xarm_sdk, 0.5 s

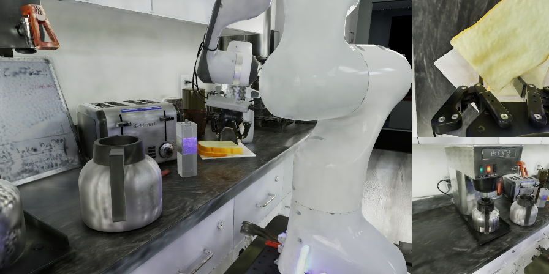R 417 -409 37, 12 -1 -99, 98 18 12, 57. Camera -99 511 313, 54 -81 -23, -83 -55 0
arm.set_servo_cartesian([417.3, -409.4, 36.7, 173.1, 1.8, 100.4])
arm.set_gripper_position(553)

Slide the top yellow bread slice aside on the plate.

arm.set_servo_cartesian([413.9, -398.5, 40.2, 174.2, 2.6, 99.8])
